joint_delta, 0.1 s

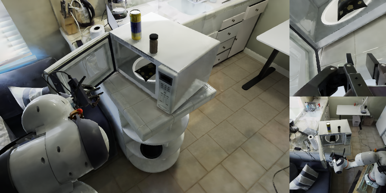R joints 23 6 2 -128 -93 123 -16, 630 92 135, 72 -59 -36, -68 -51 -53, 26. Camera -57 -133 864, 66 -2 -75, -3 -100 -1

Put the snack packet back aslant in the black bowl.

R443547446560443602256512
